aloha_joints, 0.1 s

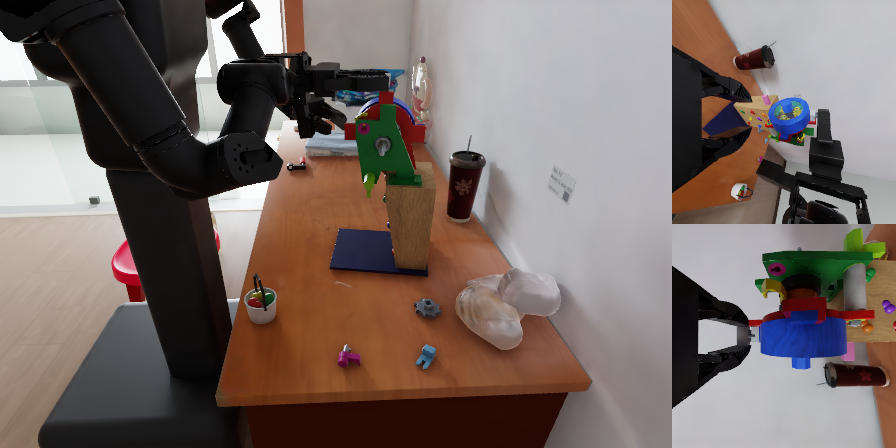R joints 152 -177 -111 -114 156 -26 92, 438 68 388, 98 -21 1, 21 98 1, 33. L joints 138 93 82 -112 48 -40 -5, 345 204 250, 59 -78 -21, -79 -61 0, 44. Camera 307 -780 552, 3 86 -51, 100 -4 -1
[2.413, 1.625, 1.423, -1.961, 0.846, -0.694, -0.081, 0.47, 2.657, -3.082, -1.931, -1.982, 2.721, -0.452, 1.605, 0.35]

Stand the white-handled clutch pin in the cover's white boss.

[2.413, 1.625, 1.423, -1.961, 0.846, -0.694, -0.081, 0.48, 2.657, -3.083, -1.931, -1.982, 2.721, -0.453, 1.604, 0.28]
